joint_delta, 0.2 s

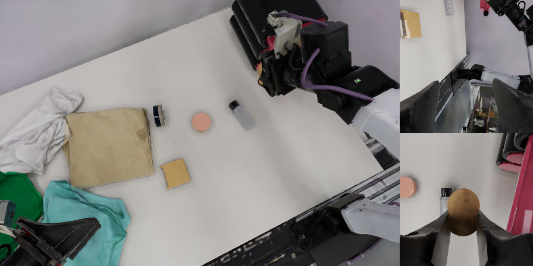R joints 0 78 63 -27 -5 -3, 375 -286 185, 74 10 -66, 12 -99 -2, 30. L joints 14 61 40 -25 70 -35, 236 193 213, 46 -85 -25, -2 -29 96, 63. Camera 145 7 751, 29 -14 -95, -44 -90 0

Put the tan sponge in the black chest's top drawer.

R430639748223485468495 L500500500500500500501
